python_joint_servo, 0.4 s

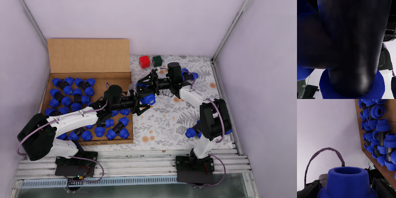R joints 23 100 66 4 -69 71, 326 3 229, -8 98 -19, -15 -20 -97, 56. L joints -46 76 41 23 25 -101, 239 -39 252, 32 -93 -18, 32 -8 94, 93. Camera -182 3 989, 50 -5 -87, 3 -100 7
right.servo_j([0.407, 1.752, 1.147, 0.069, -1.204, 1.231])
right.gripper.move(0.056)
left.servo_j([-0.799, 1.318, 0.723, 0.397, 0.434, -1.756])
left.gripper.move(0.093)

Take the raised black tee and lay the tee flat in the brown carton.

right.gripper.move(0.040)
left.servo_j([-0.805, 1.333, 0.725, 0.436, 0.420, -1.757])
